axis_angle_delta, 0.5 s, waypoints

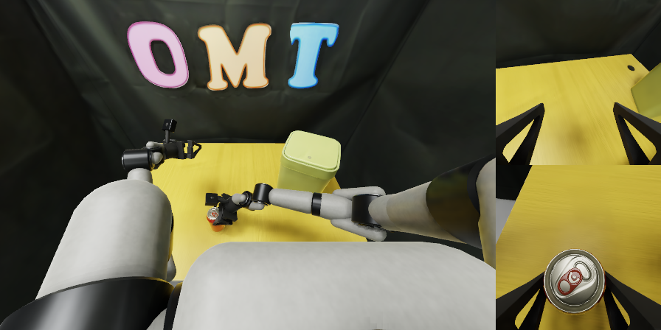R 359 186 88, -11 70 -70, 99 15 -1, 63. L 577 293 277, 78 -43 -44, -37 -90 22, 88. Base. Camera 64 58 692, 70 0 -72, 0 -100 1

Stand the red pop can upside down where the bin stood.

right position: 1.5 0.6 4.9; rotation: 0.52 0.64 -0.56 17.5; gripper: 5.7
left position: 0.0 0.0 0.1; rotation: 0.98 -0.18 0.03 0.3; gripper: 8.9
base: 0.0 0.0 0.0
